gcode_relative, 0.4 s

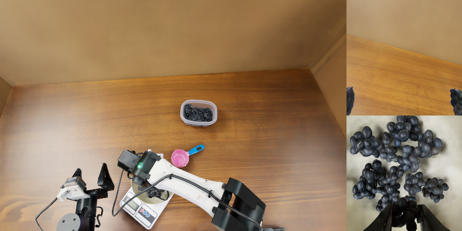R 199 56 93, -2 -2 -100, -5 -100 2, 20. L 246 259 195, 100 3 -8, 5 -97 25, 88. Camera 71 -4 865, 47 -2 -88, -7 -100 -1

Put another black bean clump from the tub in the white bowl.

T1 G91 G1 X7.7 Y7.5 Z23.3 A1.9 B-1.7 C-0.1 S36.8
